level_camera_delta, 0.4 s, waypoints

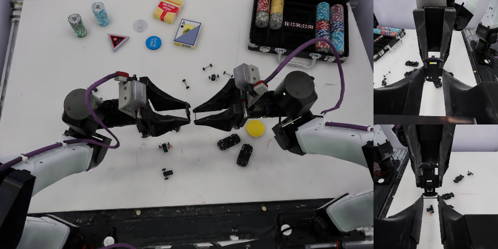R 29 616 271, -100 -6 -8, -8 0 100, 27. L -7 594 268, 99 -10 8, 8 0 -100, 28. Camera 803, 0 93 37, 100 0 0

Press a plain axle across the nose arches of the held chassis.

R491499498500500500473 L500500500500500500472
